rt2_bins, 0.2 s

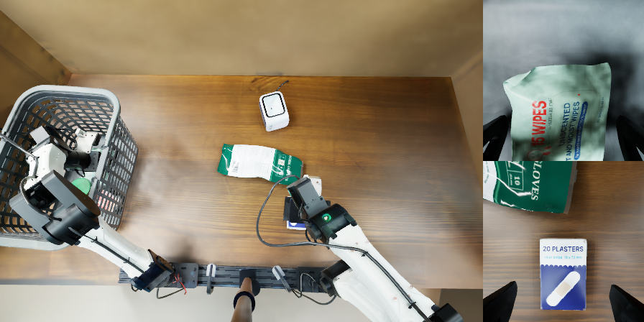R 206 -165 94, 34 -2 -94, -5 -100 0, 89. L 353 532 41, 28 -2 -96, -5 -100 1, 95. Camera 55 7 898, 35 2 -94, 3 -100 -1

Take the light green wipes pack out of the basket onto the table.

0 128 128 128 128 128 128 32 129 127 128 128 127 128 15
